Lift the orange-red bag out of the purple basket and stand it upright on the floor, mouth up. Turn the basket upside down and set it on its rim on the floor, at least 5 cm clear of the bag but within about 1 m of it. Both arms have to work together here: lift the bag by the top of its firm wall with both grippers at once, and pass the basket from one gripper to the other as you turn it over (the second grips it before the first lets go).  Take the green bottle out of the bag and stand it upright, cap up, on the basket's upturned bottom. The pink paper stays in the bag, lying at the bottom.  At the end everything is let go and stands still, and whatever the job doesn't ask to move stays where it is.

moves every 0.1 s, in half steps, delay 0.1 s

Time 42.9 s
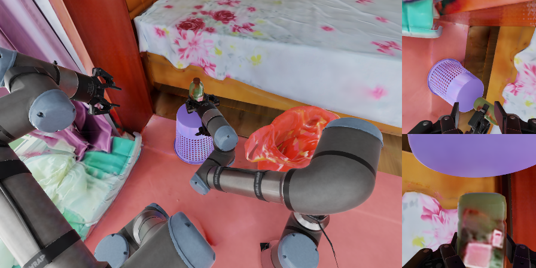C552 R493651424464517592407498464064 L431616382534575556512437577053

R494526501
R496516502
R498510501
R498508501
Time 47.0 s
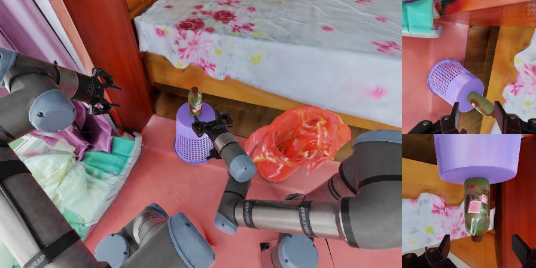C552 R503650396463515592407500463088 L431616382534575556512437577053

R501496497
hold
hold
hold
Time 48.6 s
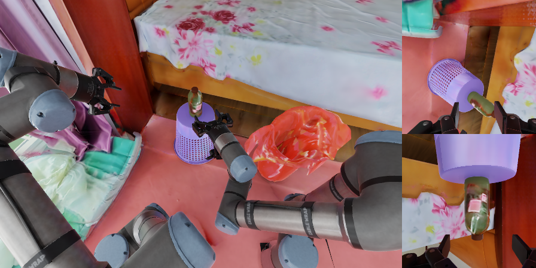C552 R503649395463515592407500463088 L431616382534575556512437577053

done
